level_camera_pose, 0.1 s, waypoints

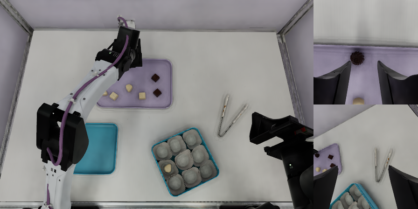R 277 466 110, 14 33 93, 90 35 -26, 86. L -99 705 425, 1 74 67, 100 -2 1, 43. Camera 760, 0 95 32, 100 0 0
R569616278514533593590535474086 L475676356501574567600498501043

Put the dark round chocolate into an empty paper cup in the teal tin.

L473677357499574567600498503044
